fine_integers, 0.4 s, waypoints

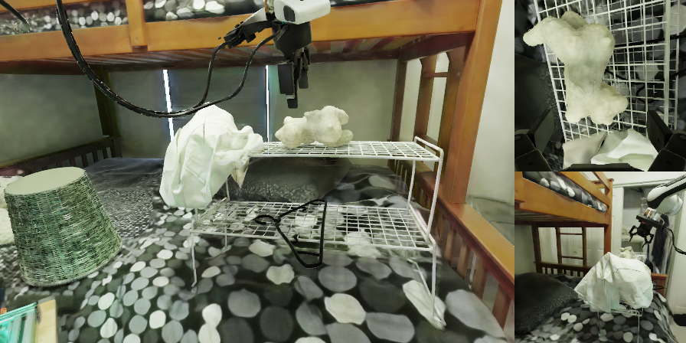R 654 14 498, 33 24 -91, -76 -51 -41, 88. Camera 213 -501 538, 51 81 -29, 84 -54 -4
65392,1432,49830,-24303,12903,-2629,8780

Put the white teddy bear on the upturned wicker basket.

67533,747,49216,-24510,12429,-3039,8780
